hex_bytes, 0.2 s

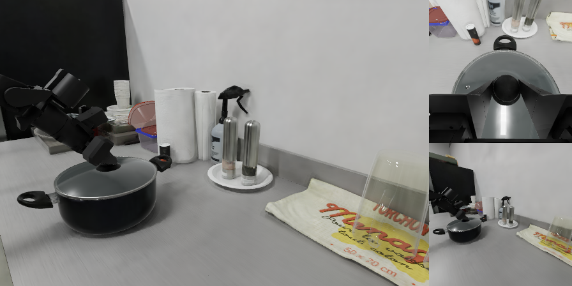R -268 249 618, 48 72 51, 72 1 -69, 41. Camera 404, 1 31 95, 100 -3 0

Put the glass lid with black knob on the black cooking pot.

8067FD7FE7FB8037FAFFF
